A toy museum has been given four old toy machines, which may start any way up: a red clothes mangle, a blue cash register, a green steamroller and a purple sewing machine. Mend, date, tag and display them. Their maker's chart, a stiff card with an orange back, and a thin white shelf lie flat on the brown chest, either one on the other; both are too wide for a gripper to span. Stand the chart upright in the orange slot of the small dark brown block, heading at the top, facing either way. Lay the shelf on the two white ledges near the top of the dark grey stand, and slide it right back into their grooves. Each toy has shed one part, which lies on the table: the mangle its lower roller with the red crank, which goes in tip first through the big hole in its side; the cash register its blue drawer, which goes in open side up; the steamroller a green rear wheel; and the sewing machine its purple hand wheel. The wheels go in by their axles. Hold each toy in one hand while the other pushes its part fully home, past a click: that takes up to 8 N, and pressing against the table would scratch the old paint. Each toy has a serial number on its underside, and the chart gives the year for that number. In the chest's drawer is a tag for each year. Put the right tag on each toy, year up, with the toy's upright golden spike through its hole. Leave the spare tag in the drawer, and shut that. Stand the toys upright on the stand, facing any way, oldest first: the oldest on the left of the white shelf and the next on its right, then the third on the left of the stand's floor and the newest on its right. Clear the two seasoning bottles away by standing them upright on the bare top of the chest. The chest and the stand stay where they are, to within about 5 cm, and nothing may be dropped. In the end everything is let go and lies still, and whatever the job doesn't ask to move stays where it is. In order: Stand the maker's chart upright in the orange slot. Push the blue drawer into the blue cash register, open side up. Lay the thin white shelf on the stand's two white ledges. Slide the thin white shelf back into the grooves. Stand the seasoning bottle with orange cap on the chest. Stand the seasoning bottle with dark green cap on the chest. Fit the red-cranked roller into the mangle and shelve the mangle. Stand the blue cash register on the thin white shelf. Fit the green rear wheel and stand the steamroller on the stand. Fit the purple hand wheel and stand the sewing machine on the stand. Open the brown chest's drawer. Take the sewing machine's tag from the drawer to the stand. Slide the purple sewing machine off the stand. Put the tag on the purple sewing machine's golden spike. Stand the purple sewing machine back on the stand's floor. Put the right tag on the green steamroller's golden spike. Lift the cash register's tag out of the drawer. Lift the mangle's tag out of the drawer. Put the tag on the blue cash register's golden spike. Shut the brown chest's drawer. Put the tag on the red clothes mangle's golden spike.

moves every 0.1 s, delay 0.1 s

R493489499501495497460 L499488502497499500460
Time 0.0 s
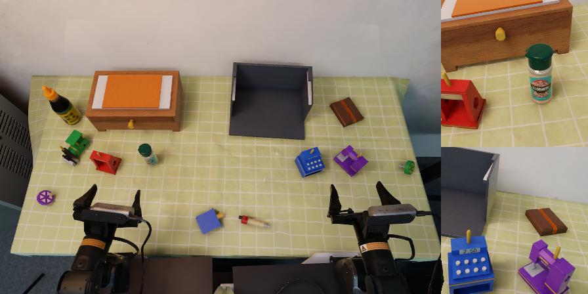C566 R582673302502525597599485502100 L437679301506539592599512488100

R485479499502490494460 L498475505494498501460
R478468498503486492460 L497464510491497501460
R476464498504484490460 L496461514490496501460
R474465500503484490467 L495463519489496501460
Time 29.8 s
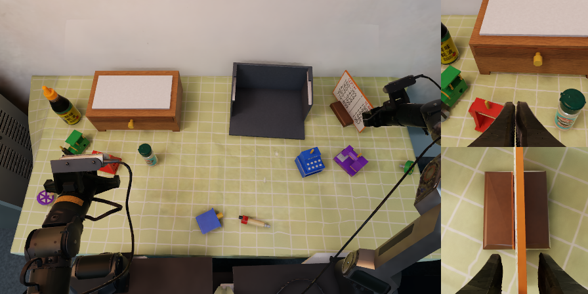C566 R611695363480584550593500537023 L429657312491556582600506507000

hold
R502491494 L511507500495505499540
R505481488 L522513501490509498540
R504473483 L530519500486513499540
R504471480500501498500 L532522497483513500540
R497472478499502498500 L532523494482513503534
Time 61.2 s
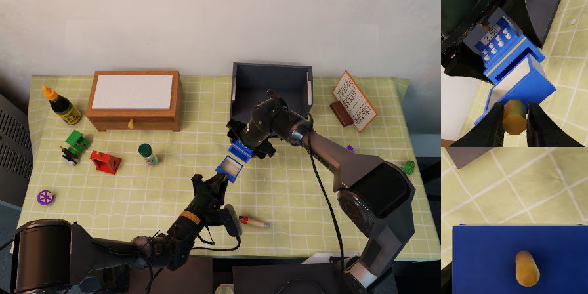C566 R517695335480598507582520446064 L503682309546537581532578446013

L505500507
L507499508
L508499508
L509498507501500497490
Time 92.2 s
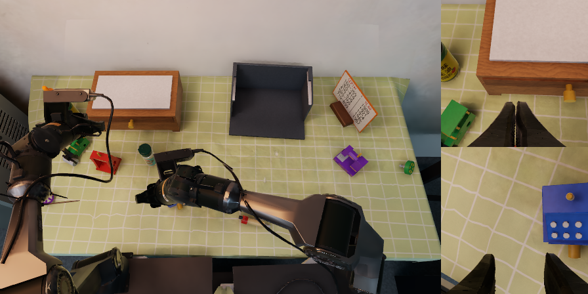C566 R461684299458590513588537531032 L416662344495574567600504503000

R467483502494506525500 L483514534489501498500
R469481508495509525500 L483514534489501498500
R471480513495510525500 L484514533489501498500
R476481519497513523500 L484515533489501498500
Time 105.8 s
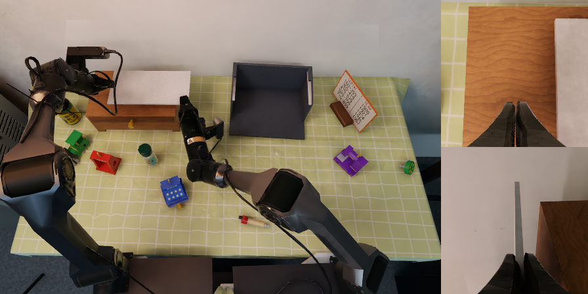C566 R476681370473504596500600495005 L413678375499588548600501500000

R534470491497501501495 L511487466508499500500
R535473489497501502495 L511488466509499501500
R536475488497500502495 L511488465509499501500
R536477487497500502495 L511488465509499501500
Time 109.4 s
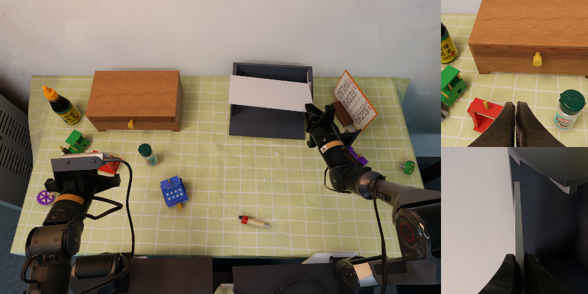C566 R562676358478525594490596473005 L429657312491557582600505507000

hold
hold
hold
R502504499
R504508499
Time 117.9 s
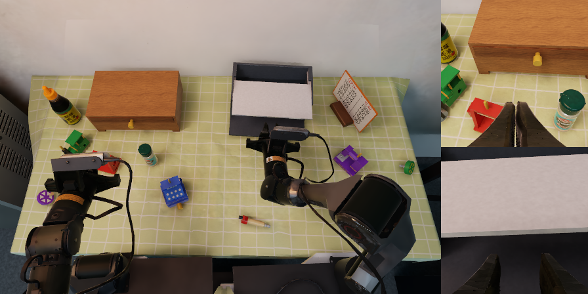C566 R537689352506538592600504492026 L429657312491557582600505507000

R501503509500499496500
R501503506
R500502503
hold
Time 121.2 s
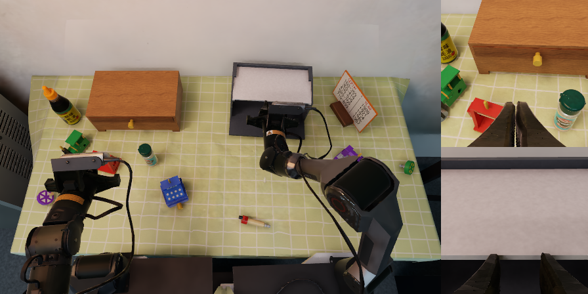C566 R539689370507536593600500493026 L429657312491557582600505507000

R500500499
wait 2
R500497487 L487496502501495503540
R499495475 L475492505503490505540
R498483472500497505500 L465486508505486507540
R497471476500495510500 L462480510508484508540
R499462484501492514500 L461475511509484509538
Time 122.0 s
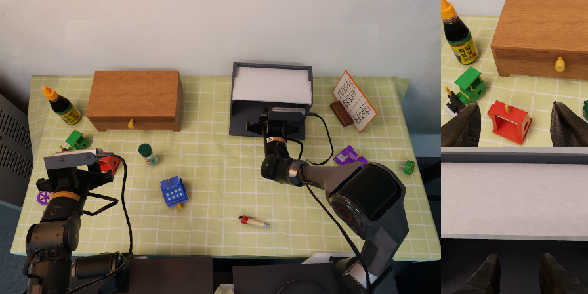C566 R538686364504536593600501495026 L422656314480555581598510517052

R499460489500490515500 L462473511510485509522
R502461490499488514500 L464471511511486510507
R504462489498488513500 L466470511511488510500
R508465485498489510500 L468468513511490511500
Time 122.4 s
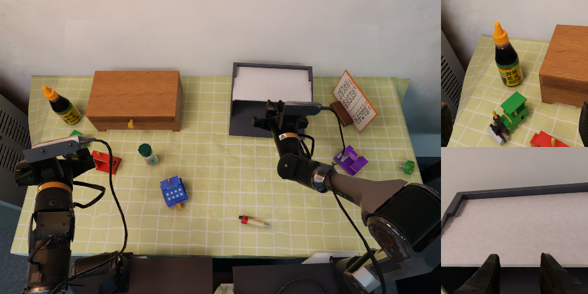C566 R538673361489534593598517505026 L410649317462544581592517534082

R511467481497489508500 L470467516511492511500
R516472478497491505500 L473470521509496511500
R519475475496492503500 L476473526507499511500
R523481473496495500500 L478484530503504509500
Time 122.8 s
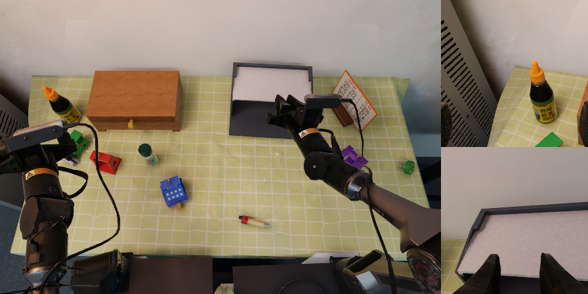C566 R542661356476533591596525516026 L400640323450530581586524544082

R526485472495497499500 L480492533500507508500
R528490471495499498500 L480502533497509506500
R529492471494499497500 L480508532496509504500
R528495469494500496500 L480513530495510502500
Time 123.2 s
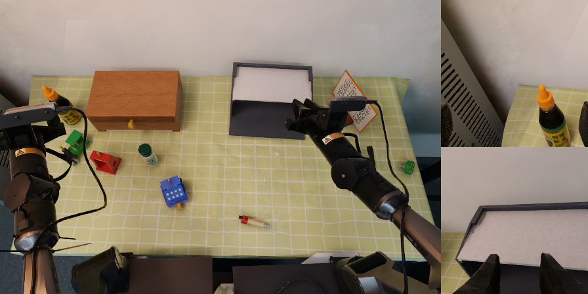C566 R551654348474537589595524518026 L393639334454528584587531537082

R527497468494500495500 L479518528494510501500
R526499466495501495500 L482519527495510499500
R525501464495501494500 L484522526495510498500
R524504463494501494500 L485524525496509496500
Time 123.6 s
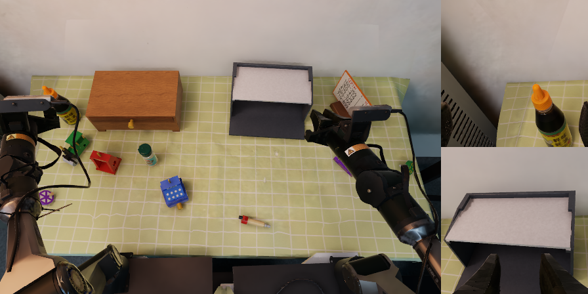C566 R560652338477542588597520516026 L387647345464535587591534524082

R524506463494502494500 L485525523496509496500
R525509464493503494500 L485527521496509496500
R525511465493504494500 L486528520496509495500
R526513466493506493500 L487529518497509495500
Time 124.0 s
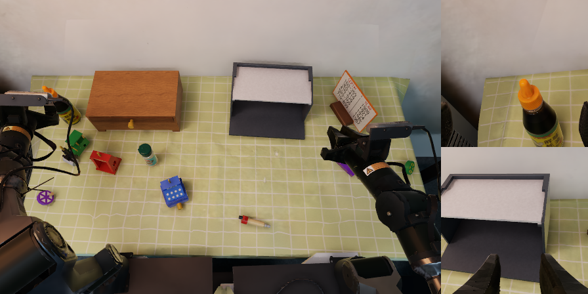C566 R568652327483547586598514512026 L383657353476542587595529512082

R526514467493507493500 L487530516497509494500
R528515468493509494500 L487531513498509494500
R529515469493510494500 L487532512498509493500
R525514472494510495500 L488533510498509493500
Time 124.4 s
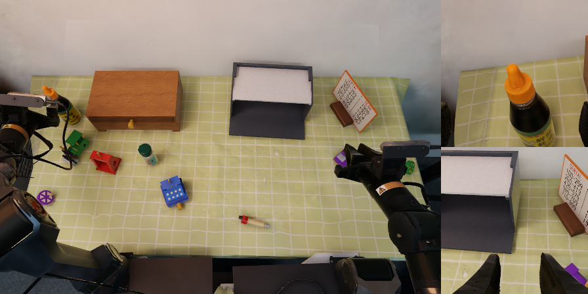C566 R578655317494553584600506504026 L379669358489548587598522501082

R521512476494509496500 L488533508499508492500
R513510484496506499500 L490534506499508492500
R506507490497503500500 L491532504500507492500
R501505495 L493521502501505495500
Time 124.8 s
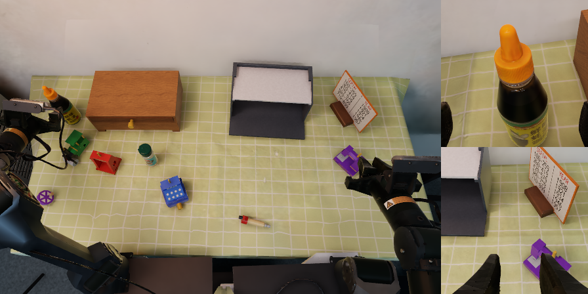C566 R584657311504556582600500495026 L377682361502551586599511491082

R498504496 L494516502501504496500
R498503497 L495514503501504497500
R498503497 L495513504501503497500
R498503498 L496512503501503497500
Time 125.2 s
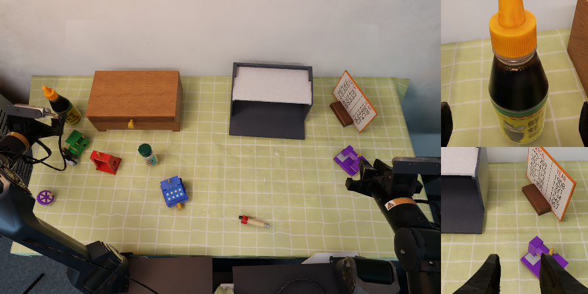C566 R584657310505557582600499495026 L376690363510551585599505486082

R499502498 L496506502
L497502503
L497500505
L497500506
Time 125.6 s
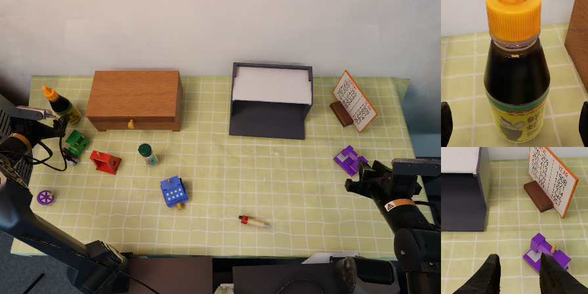C566 R584658310504558582600501495026 L375693364513551585599502483082

L498500507
L498500509
L499499508
L498498506
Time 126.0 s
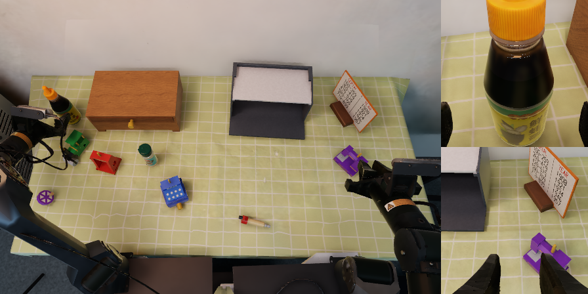C566 R584658310504558582600501495026 L376695365514551585598502483082

L496498503
L495497502
L495497501
L496497501
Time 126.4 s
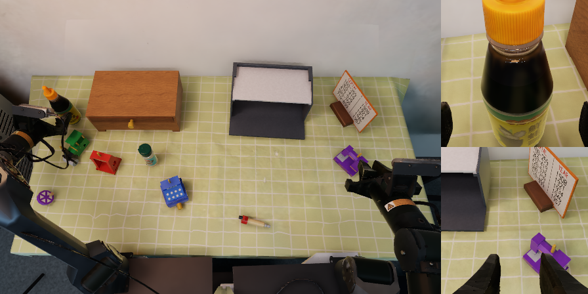C566 R584658310504558582600501495026 L376695366514551585598502482082

L496497501
L497498501
L499498500
hold
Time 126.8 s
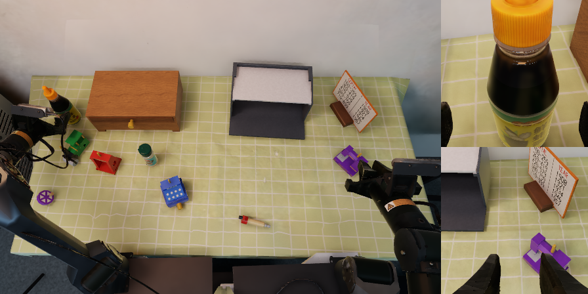C566 R584658310504558582600501495026 L375695367513550585599503484082

hold
hold
L502505507
L504509513
L504511515
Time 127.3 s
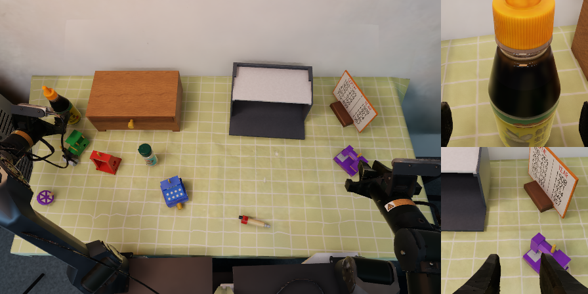C566 R584658310504558582600501495026 L375695368512550586599503484082

L504512515
L502511513
L502509511
L502508510
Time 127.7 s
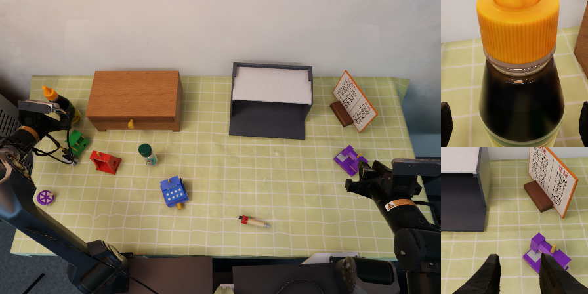C566 R584658310504558582600501495026 L376698372512550586599504484082

L501507508
L501507508
L501507508
L502507508
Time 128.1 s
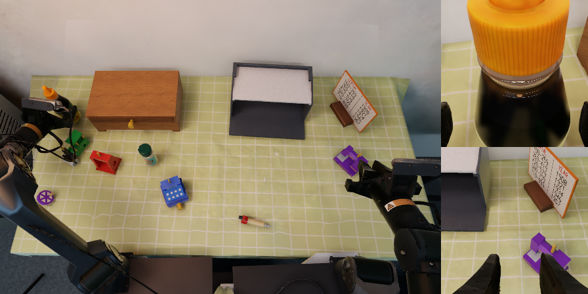C566 R584658310504558582600501495026 L377699375512550586599504484082

L501505505
L501504503
L501503501500500499460
L500503501500500499460
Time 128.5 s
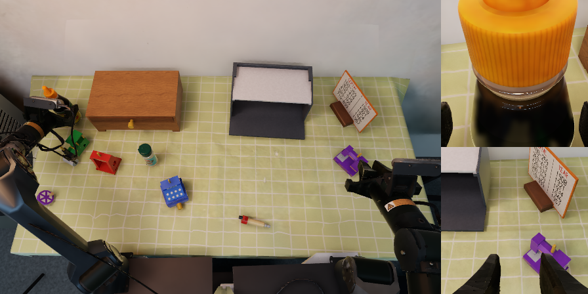C566 R584658310504558582600501495026 L377700376512550586599504484075

L501503501500500499460
L500503500500500499460
L500503500500500499460
L500503500500500499460
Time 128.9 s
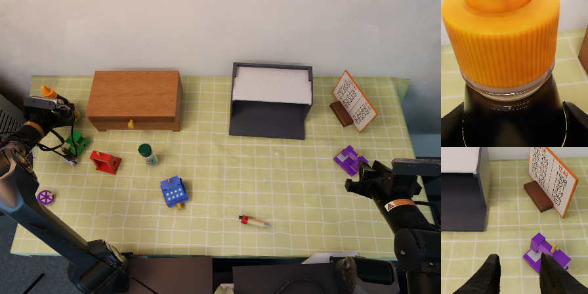C566 R584658310504558582600501495026 L377700376512550586599504484055

L500503500
L501503500
L501503499
L501502499
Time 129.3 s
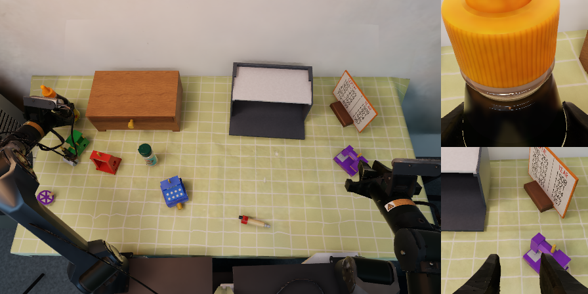C566 R584658310504558582600501495026 L377700377512549586599503484055

L501502499
L501502499
L501502499
L501502499
L501502499
L500502499
L501502499
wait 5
L501489499
L501476499
L502466504499495500490
L503455510499491502490
L504444518501486503490
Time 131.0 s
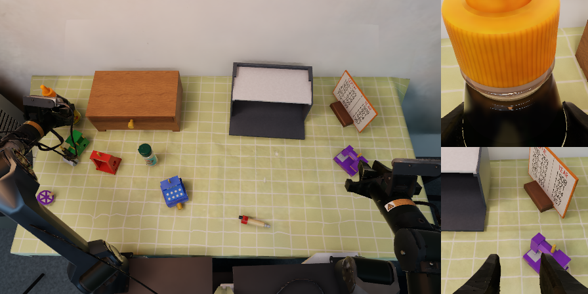C566 R584658310504558582600501495026 L378700376511554584599500487055

L506434523504483503490
L509430521506480502490
L510431517507478500490
L512433511508477498490
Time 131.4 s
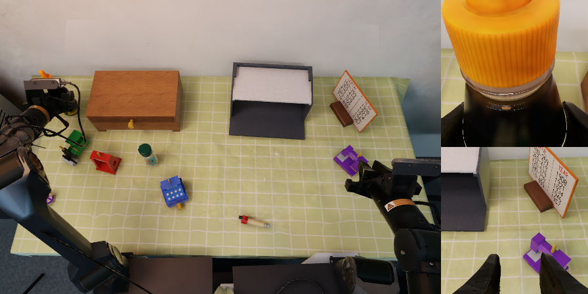C566 R584658310504558582600501495026 L381689380495557582600501506055

L513434507508476497490
L514436504508476497490
L515438503509477497490
L516445506509477499490
